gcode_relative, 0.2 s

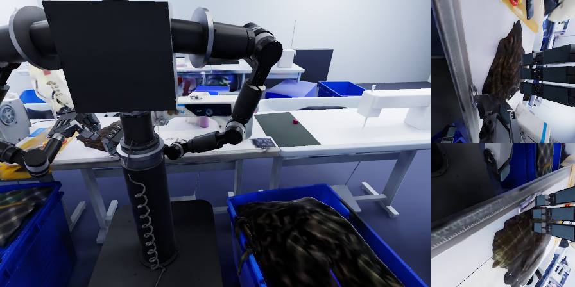R 170 155 2, 21 4 -98, -89 -40 -21, 86, tips -110 -52 139, -139 -147 131, -114 -168 136, -88 -186 128. L 232 264 120, 31 -43 -85, 90 42 11, 48, tips -110 61 134, -113 118 134, -87 136 133, -66 157 126. Camera -812 -185 621, 87 -10 -49, -11 -99 0

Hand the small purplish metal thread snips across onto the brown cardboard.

T1 G91 G1 X-6.6 Y-4.8 Z-0.8 A0.0 B0.5 C-1.2 S84.6
T2 G91 G1 X0.0 Y0.0 Z0.0 A0.0 B0.0 C0.0 S47.2
